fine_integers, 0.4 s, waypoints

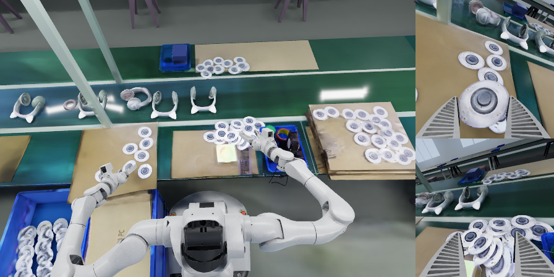R 614 -252 173, 79 39 -47, 30 -92 -26, 92. L 442 445 102, 72 -14 -68, 13 -94 33, 90. Camera -194 -31 1414, 53 1 -85, -2 -100 -3
61412,-25201,17253,-24032,-1886,-13442,9203,44174,44470,10237,26376,3622,11024,8973

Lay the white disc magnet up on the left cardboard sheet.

63317,-30609,15527,-26214,-673,-12481,8766,44504,47352,7687,28058,2935,11935,8711
